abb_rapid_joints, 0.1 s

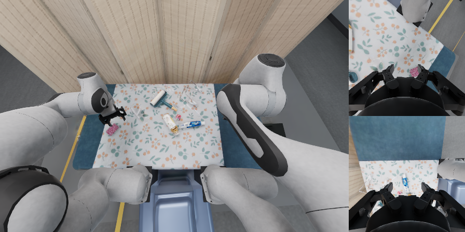R joints -1 -40 0 -153 0 113 46, 335 -254 304, 1 1 -100, -100 4 -1, 85. L joints -5 -17 23 -151 13 119 110, 319 367 179, -28 0 -96, -52 84 15, 72. Camera 69 6 868, 38 1 -92, 0 -100 -1
T_ROB_R: MoveAbsJ [-0.9,-39.9,-0.1,-152.8,0.4,113.2,46.1], vmax, fine, tool0;
T_ROB_R: g_MoveTo 84.9;
T_ROB_L: MoveAbsJ [-5.5,-17.1,22.9,-151.0,12.7,118.9,109.7], vmax, fine, tool0;
T_ROB_L: g_MoveTo 71.9;

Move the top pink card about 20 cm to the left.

T_ROB_L: MoveAbsJ [-6.0,-11.6,25.1,-149.3,14.3,120.7,119.8], vmax, fine, tool0;
T_ROB_L: g_MoveTo 72.0;
